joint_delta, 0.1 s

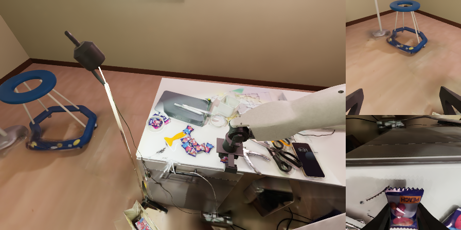R joints -42 -88 83 123 28 -5 58, 314 -399 23, 2 -5 -100, 77 63 -2, 29. L joints -32 4 3 -127 4 26 1, 440 249 87, 93 0 -36, -1 -100 -2, 89. Torso joints -345. Base. Head -40 48. Camera 185 8 697, 51 -43 -74, -64 -76 0

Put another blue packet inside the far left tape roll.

R491491489510489502515492
